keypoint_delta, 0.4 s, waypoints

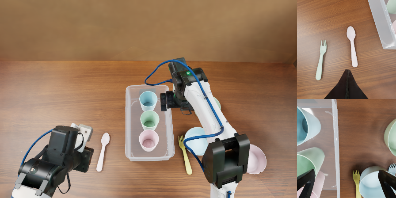R 126 796 394, -3 99 12, 100 3 4, 95. L -197 745 203, 11 88 46, 97 0 -23, 0. Camera 933, 2 88 48, 100 -2 0

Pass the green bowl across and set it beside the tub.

R673530529467480509469514458 L500500500500500500500500500
